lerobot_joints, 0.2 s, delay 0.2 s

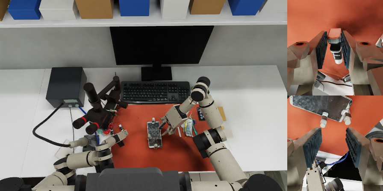R joints 162 -103 66 64 -124 122 122, 325 -141 169, -18 40 -90, -91 -42 0, 32. L joints 50 107 -18 -94 -12 103 76, 351 70 35, 44 -22 -87, -32 87 -37, 18. Camera 7 -23 1190, 45 -2 -89, -3 -100 1
{"right_j1.pos": 161.5, "right_j2.pos": -103.5, "right_j3.pos": 65.7, "right_j4.pos": 64.4, "right_j5.pos": -124.2, "right_j6.pos": 122.0, "right_j7.pos": 122.2, "right_grip.pos": 42, "left_j1.pos": 49.6, "left_j2.pos": 107.2, "left_j3.pos": -18.1, "left_j4.pos": -94.5, "left_j5.pos": -11.8, "left_j6.pos": 102.7, "left_j7.pos": 76.1, "left_grip.pos": 24}

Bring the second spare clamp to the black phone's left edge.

{"right_j1.pos": 161.5, "right_j2.pos": -103.5, "right_j3.pos": 65.7, "right_j4.pos": 64.4, "right_j5.pos": -124.2, "right_j6.pos": 122.0, "right_j7.pos": 122.2, "right_grip.pos": 43, "left_j1.pos": 50.7, "left_j2.pos": 103.0, "left_j3.pos": -20.8, "left_j4.pos": -102.0, "left_j5.pos": -15.0, "left_j6.pos": 98.2, "left_j7.pos": 77.8, "left_grip.pos": 6}
